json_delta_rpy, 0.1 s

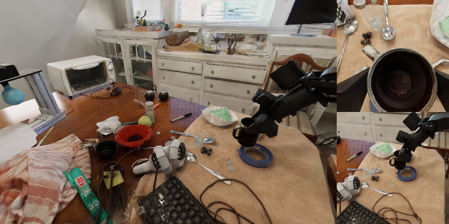R 424 -82 126, 60 -1 -80, -4 -100 -2, 68. Camera 437 444 453, 45 -73 -52, -86 -52 -1

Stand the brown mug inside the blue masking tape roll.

{"arm": {"position": {"x": -10.4, "y": 2.9, "z": -2.9}, "grip": 0.31}}
